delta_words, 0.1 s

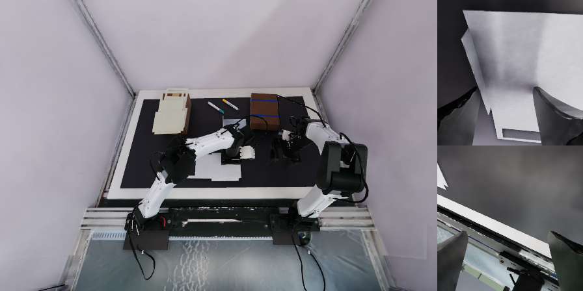R 249 782 345, -47 88 -3, 88 47 3, 88. L 6 835 403, -1 99 10, -1 10 -99, 56. Camera 855, -2 87 49, 100 3 0

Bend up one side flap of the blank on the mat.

R right 0 tipaway 0 open 1 L left 8 down 2 near 3 tipnear 4 ccw 1 tipleft 1 open 8
